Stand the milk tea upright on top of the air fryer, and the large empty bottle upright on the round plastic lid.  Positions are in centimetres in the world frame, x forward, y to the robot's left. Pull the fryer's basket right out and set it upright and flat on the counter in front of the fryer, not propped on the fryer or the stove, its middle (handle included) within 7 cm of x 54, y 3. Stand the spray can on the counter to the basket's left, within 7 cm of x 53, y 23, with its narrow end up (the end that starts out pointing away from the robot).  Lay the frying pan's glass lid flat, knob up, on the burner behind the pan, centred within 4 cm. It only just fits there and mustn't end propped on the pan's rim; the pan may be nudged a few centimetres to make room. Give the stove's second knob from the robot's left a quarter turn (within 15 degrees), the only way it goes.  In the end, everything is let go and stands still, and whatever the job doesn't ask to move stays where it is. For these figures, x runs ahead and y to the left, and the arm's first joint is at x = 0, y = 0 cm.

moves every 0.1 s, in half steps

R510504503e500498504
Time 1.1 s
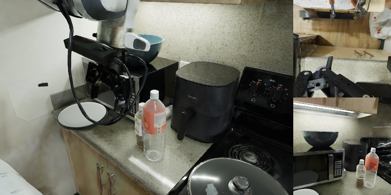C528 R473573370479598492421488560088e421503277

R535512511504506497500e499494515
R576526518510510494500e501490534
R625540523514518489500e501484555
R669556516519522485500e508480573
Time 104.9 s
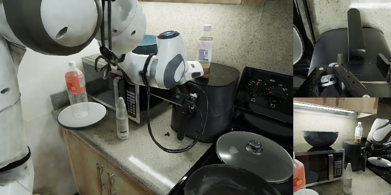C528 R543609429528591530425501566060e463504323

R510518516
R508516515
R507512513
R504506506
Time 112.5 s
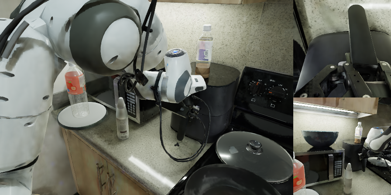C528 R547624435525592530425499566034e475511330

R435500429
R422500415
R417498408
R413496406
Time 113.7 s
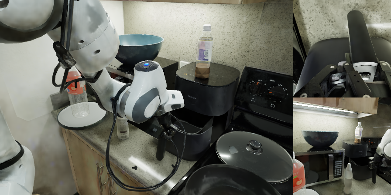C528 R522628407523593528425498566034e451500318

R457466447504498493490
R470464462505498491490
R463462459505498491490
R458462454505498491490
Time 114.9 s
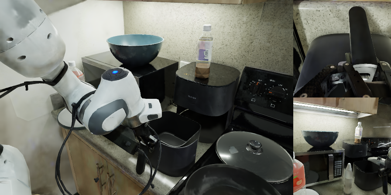C528 R504628391524593526425501566034e429498308

R478472518506498496490
R481478520506498496490
R483484520506498496490
R486488522506498496490
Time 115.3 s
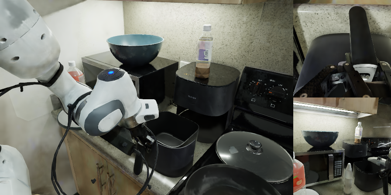C528 R502628391525593526425501566034e428498307

R489492521506498496490
R491496522505498498490
R491500522505498498490
R491500522505498498490
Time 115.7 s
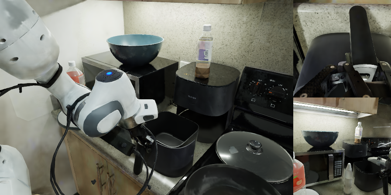C528 R502628391526593527425502566034e427498307

R491500522
R491500522
R489500521
R489500521
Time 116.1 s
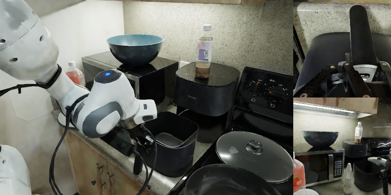C528 R502628391527592528425502566034e427498307

R492500521
R492500521
R493500519
R494500517
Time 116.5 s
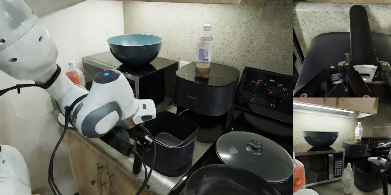C528 R501628392527592528425502566034e427498308

R496500516
R497500514
R498500513
R500500509
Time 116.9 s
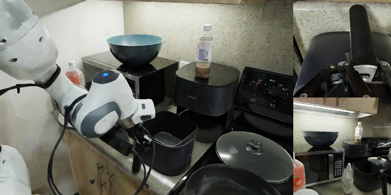C528 R500628393527592529425501566034e428498308

R501500507
R502500505
R503500504
hold
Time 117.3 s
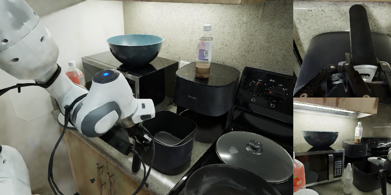C528 R500628394526592529425500566034e428498308

hold
hold
hold
R504496497499500502526
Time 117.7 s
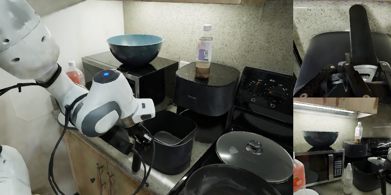C528 R500628394526592530425500566034e428498308

R504492497499500502526
R504478497499500502530
R505462494499502502522
R505430489500502500522
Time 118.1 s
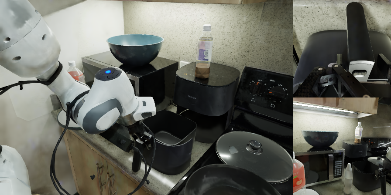C528 R500626396524592530424499565063e428498307

R505400485498502499513
R504378479499502497520
R503366477500504496512
R500384473500504496514
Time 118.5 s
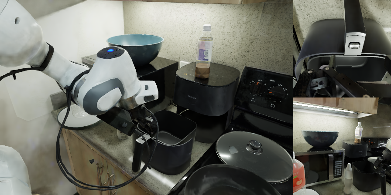C528 R501612398523593530423498564083e419500301

R499408470500504496507
R500444469498504495500
R502470470497504496500
R504486471
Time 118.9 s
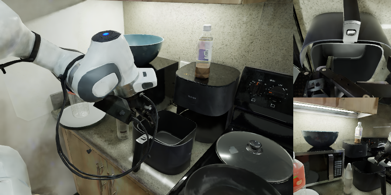C528 R500604397524592531423499564088e412502296

R504494471
R506494471
R506494471
R506494474
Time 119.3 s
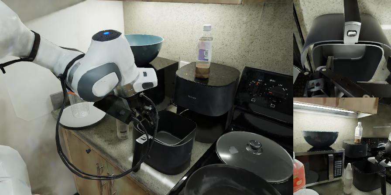C528 R500603396524592530424498565088e412502295

R505494478
R505498482
R504500488
R504502493
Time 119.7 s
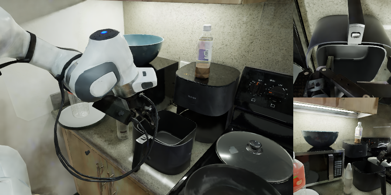C528 R500603394525592530424500565088e409503294

hold
hold
R500502504
R500502504
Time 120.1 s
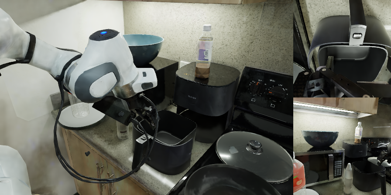C528 R501603393526592529424501565088e409503294

R499502506
R499502506
R499502506
R499502506
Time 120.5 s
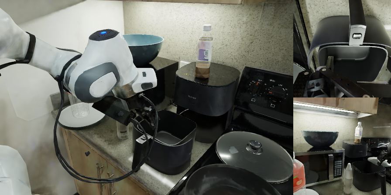C528 R500603393526592529425500566088e409503294

R500500504
R500500504
R500500504
R500500504
R503500504
R503500504
R503498504
R503498504
R503498504
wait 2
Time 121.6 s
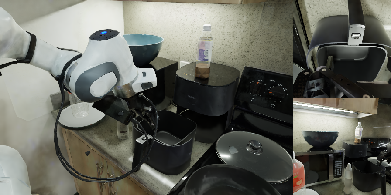C528 R500603394525592529424500565088e409503294

hold
hold
hold
hold
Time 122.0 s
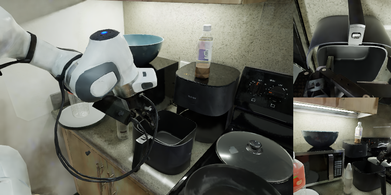C528 R501603394525592529424500566088e410503294

hold
hold
hold
hold
